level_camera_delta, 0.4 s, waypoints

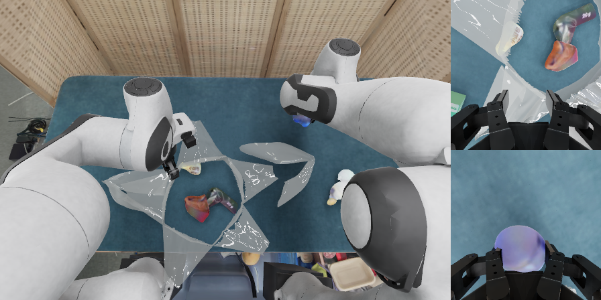R 286 759 416, 3 100 0, 87 -3 -49, 47. L -164 706 207, -4 98 -21, 51 -16 -84, 50. Camera 881, 1 94 35, 100 -1 0

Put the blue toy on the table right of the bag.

R498574507500498504461 L556501495507532494499
